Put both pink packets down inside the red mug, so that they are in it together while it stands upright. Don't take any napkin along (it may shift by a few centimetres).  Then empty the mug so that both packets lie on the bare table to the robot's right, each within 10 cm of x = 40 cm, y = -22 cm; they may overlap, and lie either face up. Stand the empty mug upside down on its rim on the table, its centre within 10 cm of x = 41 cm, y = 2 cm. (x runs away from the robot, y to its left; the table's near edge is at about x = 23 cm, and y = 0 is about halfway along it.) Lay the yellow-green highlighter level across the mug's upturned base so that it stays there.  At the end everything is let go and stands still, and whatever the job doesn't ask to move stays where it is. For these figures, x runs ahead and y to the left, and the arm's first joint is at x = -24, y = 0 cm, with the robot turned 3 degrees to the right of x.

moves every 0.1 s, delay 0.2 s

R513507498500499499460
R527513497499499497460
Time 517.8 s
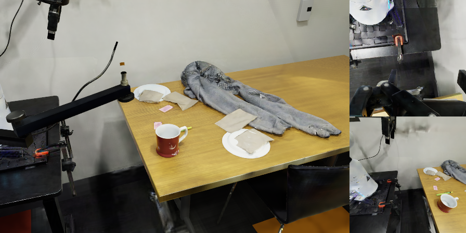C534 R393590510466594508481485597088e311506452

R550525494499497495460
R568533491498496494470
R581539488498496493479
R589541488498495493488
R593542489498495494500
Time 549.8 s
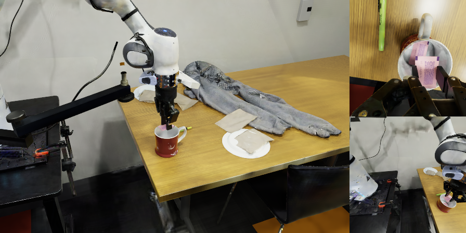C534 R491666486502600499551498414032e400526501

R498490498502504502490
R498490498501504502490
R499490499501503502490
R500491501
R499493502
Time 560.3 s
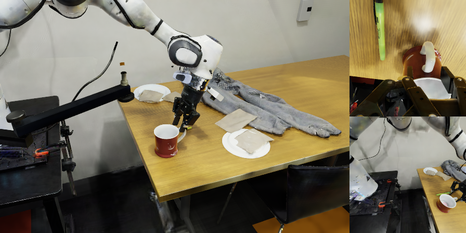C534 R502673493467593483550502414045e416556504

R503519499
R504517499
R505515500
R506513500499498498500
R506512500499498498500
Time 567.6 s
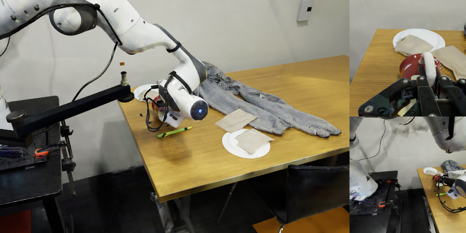C534 R489668542466537586593499537013e426559477

R498499500
R497500500
R497499500
R498499500
R498498500
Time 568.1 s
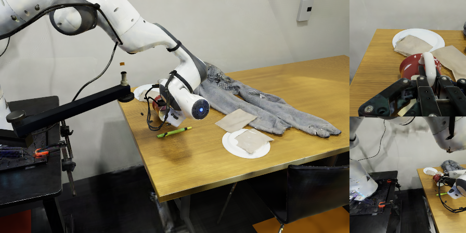C534 R489668542466538586593500537013e426559477

R499498499
R499498499
R499498499
R499498500
R498498500
R498499500
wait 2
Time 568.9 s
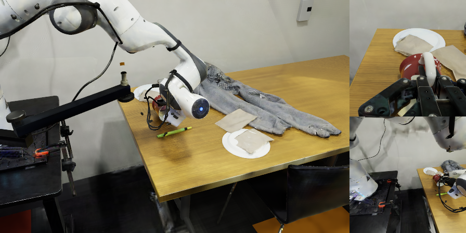C534 R489667542466538586593500537013e426558477

hold
hold
hold
hold
R502500501500501500514
R502500501500501500511
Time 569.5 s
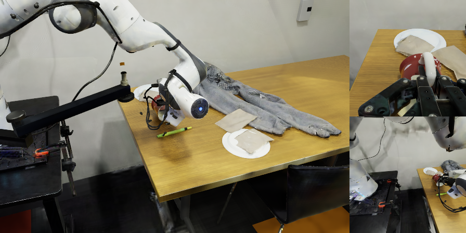C534 R488667542466538586593500537013e426558477

R502500501500501500511
hold
R500503500
R499505500
R499505500
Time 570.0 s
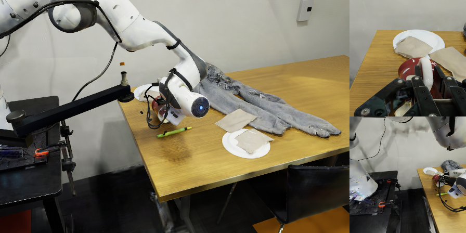C534 R489666542466538586593500537024e425557477

R500504500
R502503500
R502503500
R502503500
R503501500491500496500
R503500499482500493500
R500497500470499489500
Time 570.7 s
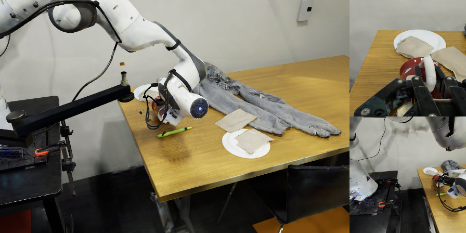C534 R488667542466538586593500536024e425556478

R495492499460498486500
R492488499454498484500
R489488498452498482500
R487489495452498482500
R487492492452499483500
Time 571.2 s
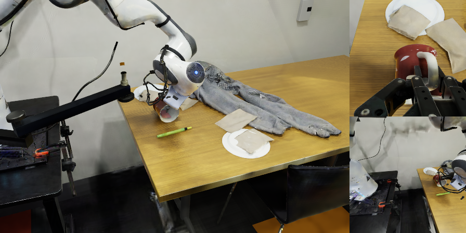C534 R492669543476573564594500535024e417544490

R489495490453499483500
R493497490453499482500
R496499491453499482500
R499500492453499481500
R504503493453498481500
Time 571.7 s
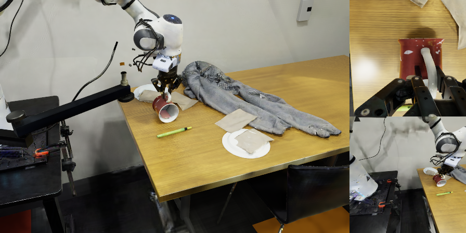C534 R488666543497600504593501536024e396535515

R508506493452498480500
R512508493452498482500
R516508495453498482500
R519507497458498484500
R520507499463497485500
